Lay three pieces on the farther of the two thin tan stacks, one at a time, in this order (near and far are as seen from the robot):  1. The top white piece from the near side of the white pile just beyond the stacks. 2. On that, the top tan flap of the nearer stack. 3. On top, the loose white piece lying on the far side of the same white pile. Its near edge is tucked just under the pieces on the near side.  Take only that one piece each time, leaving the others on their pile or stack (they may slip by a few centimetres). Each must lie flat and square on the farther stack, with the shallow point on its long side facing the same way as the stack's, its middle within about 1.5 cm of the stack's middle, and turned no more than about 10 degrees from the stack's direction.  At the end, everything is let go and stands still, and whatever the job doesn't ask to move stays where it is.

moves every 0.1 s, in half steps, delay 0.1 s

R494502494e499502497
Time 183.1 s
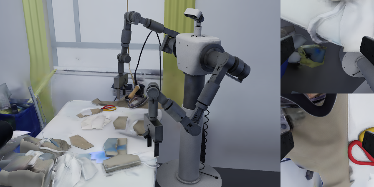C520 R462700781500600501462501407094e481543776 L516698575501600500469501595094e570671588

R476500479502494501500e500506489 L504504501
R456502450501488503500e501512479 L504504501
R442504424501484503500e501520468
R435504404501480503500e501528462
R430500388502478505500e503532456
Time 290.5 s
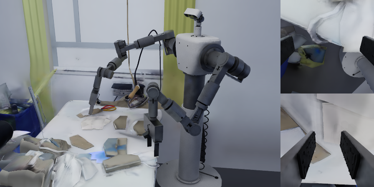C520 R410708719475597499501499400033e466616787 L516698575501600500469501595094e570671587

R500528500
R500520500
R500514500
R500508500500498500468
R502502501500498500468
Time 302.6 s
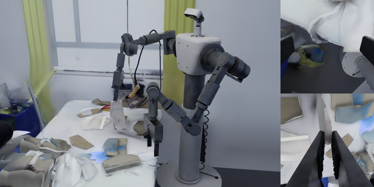C520 R460659658486597481495480402008e482598748 L516698575501600500469501595094e570671587

hold
hold
hold
hold
hold
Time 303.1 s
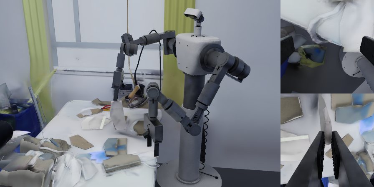C520 R460659658486597481495480402008e482598748 L516698575501600500469501595094e570671587

hold
hold
hold
hold
hold
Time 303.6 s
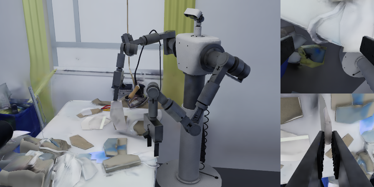C520 R460659658486597481495480402008e482598748 L516698575501600500469501595094e570671587

hold
hold
hold
hold
hold
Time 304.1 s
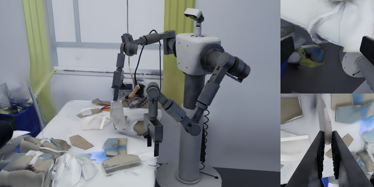C520 R460659658486597481495480402008e482598748 L516698575501600500469501595094e570671587

hold
hold
hold
hold
hold
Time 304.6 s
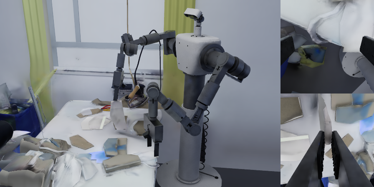C520 R460659658486597481495480402008e482598748 L516698575501600500469501595094e570671587

hold
hold
hold
hold
hold
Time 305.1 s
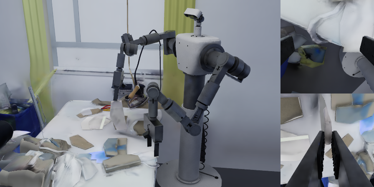C520 R460659658486597481495480402008e482599748 L516698575501600500469501595094e570671587

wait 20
R499512504
R500522506
R500526506
R500524506
R500520511503500499493
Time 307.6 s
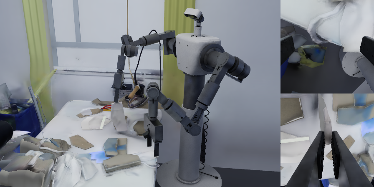C520 R461663659486597481496481402008e481601749 L516698575501600500469501595094e570671587

R500520517
R500518517502500501493
R501512522504500501493
R501508526
R501508528504500501493
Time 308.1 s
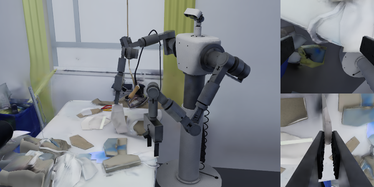C520 R461666663485597483496482402008e479604752 L516698575501600500469501595094e570671587

R501508528e487496519
R503506527504502501493e486496521
R500506523
R501510520
R503516520503500503493
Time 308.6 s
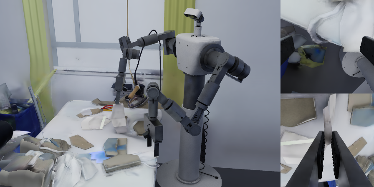C520 R462669671484598486495485401008e476605757 L516698575501600500469501595094e570671587

R505518521
R505518521503500503493
R503518522
R505518521503500503493
R505518521
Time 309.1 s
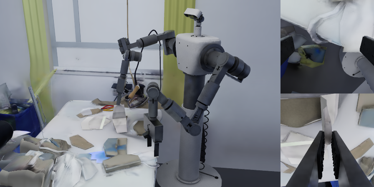C520 R463673676482598488495487401008e474607761 L516698575501600500469501595094e570671587

R503514516503500503493
R502516518
R506518519503500503493
R505518521
R505518521503500503493
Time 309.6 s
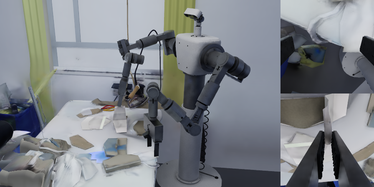C520 R465678681479597491496490401008e473610763 L516698575501600500469501595094e570671587

R503518522
R505518521503500503493
R505518521502500505493
R503514516
R500514517502500501493
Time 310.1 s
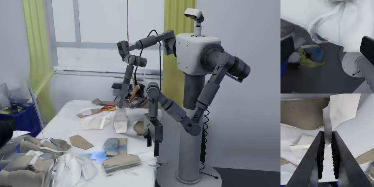C520 R466683687475597493496492400008e472613767 L516698575501600500469501595094e570671587

R501516520
R503518522504500501493
R501518522
R501518522
R500520523502502501493
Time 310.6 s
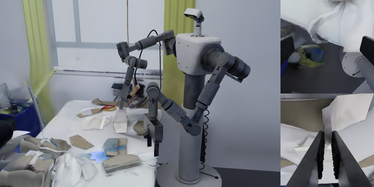C520 R467687692475597496496494400008e471616770 L516698575501600500469501595094e570671587

R501518522504500501493
R501512515
R501514515
R500516519503500499493
R501518522
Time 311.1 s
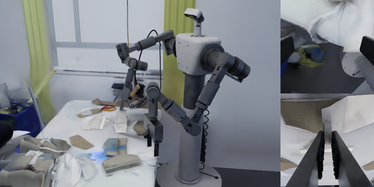C520 R467691697474597497496496400008e470618774 L516698575501600500469501595094e570671587

R501518522502500501493
R500518523504500501493
R501518522
R501518522503502499493
R501514515
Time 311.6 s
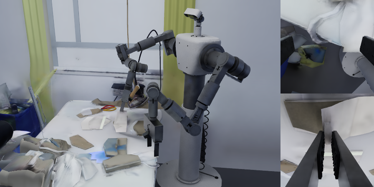C520 R467696703474597500496499400008e470621777 L516698575501600500469501595094e570671587

R501514515
R500516519
R501518522
R501518522
R501518522
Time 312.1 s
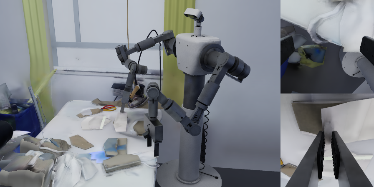C520 R467700708474597501495500400008e469623782 L516698575501600500469501595094e570671587

R498518523
R501518522
R501514515
R501514515
R499516521
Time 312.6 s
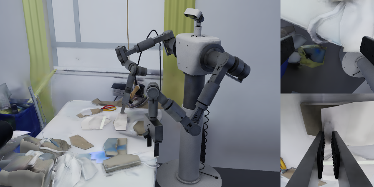C520 R467704713474597501495500400008e469626787 L516698575501600500469501595094e570671587

R500518523
R501516520
R500514517
R500514517
R501512515
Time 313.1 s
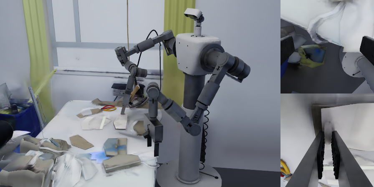C520 R467708718474597501495500400008e468628792 L516698575501600500469501595094e570671587

R500510513
R500510513
R500510511
R501504504500500500525
R499500502500500500525e496492499
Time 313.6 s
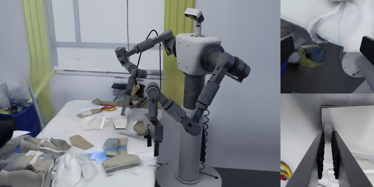C520 R467711721474597501495500400015e468629795 L516698575501600500469501595094e570671587

R500500500500500500511
hold
hold
hold
R500488500500500500528
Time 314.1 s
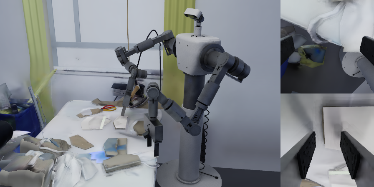C520 R467711722474597501495500400033e468628795 L516698575501600500469501595094e570671587

R500478500500500500528
R498472499500500500509
R498472499
R500482500
R500494500
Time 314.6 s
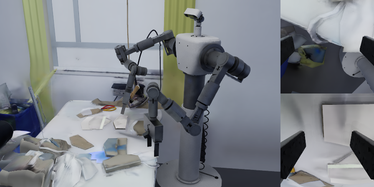C520 R468705721475597501495499400061e467624794 L516698575501600500469501595094e570671587

hold
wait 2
R499472502e494480500
R497412508e482434504
R498370512e476402506
R500392513e484420509
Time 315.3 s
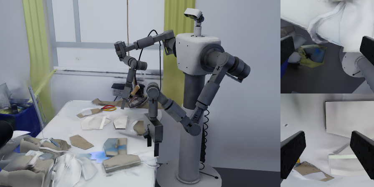C520 R468689723475597501495500400061e465617795 L516698575501600500469501595094e570671587

R497454508e494466504
R499492502
hold
hold
hold
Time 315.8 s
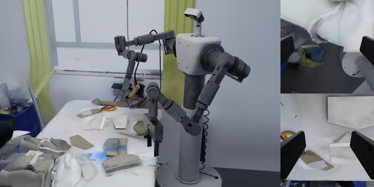C520 R467683723475597500495499400061e463608796 L516698575501600500469501595094e570671587

hold
hold
hold
hold
hold
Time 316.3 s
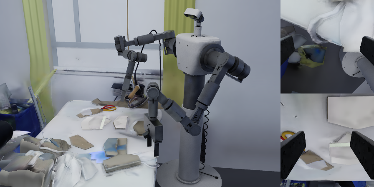C520 R467683723475597500495499400061e463608796 L516698575501600500469501595094e570671587

hold
hold
hold
hold
hold
